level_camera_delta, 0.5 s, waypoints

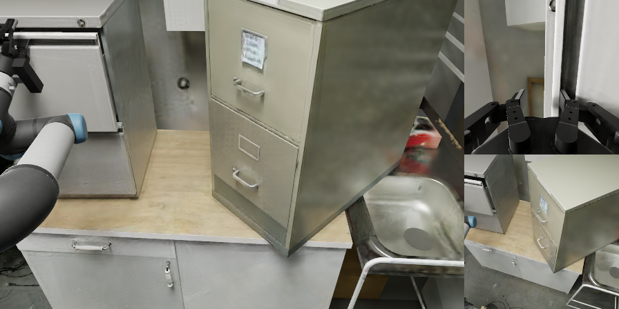R -538 319 916, -1 -39 92, 0 92 39, 50. Camera 976, 0 61 79, 100 0 0

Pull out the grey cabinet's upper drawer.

R501492461502500500500
